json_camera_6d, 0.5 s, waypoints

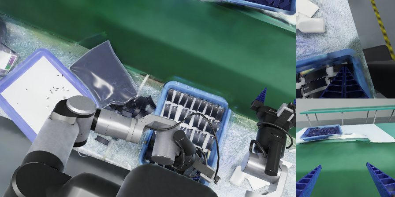R 453 -9 1050, 37 -81 45, 92 38 -8, 103. L 175 278 1084, 47 57 67, -57 78 -27, 4. Camera 1155, 0 -24 -97
{"right": {"position": [0.453, -0.009, 1.050], "rotation": [0.103, -0.443, -0.890, 0.922, 0.379, -0.082], "gripper": 0.103}, "left": {"position": [0.175, 0.278, 1.084], "rotation": [0.678, 0.256, -0.689, -0.566, 0.780, -0.268], "gripper": 0.004}}

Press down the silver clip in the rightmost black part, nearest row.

{"right": {"position": [0.453, -0.010, 1.050], "rotation": [0.104, -0.443, -0.890, 0.922, 0.380, -0.082], "gripper": 0.103}, "left": {"position": [0.176, 0.280, 1.092], "rotation": [0.681, 0.257, -0.686, -0.565, 0.780, -0.268], "gripper": 0.003}}
